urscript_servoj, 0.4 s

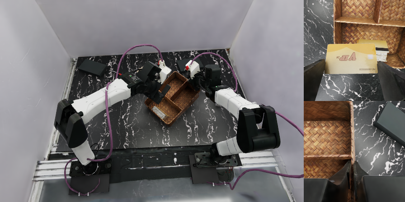R joints 6 81 45 4 -22 -32, 394 -222 146, 75 44 -50, 62 -73 29, 5. L joints -50 100 89 -40 -6 0, 302 -22 185, 47 -42 -78, -71 -70 -5, 85. Camera -153 11 868, 51 -2 -86, -6 -100 -1
servoj([0.0987, 1.4092, 0.7794, 0.0714, -0.3810, -0.5513]) # right
rq_move(242) # right
servoj([-0.8728, 1.7535, 1.5539, -0.6900, -0.0963, -0.0086]) # left
rq_move(17) # left

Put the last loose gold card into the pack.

rq_move(255) # right
servoj([-0.9334, 1.8672, 1.6800, -0.8648, -0.0766, -0.0577]) # left
rq_move(27) # left
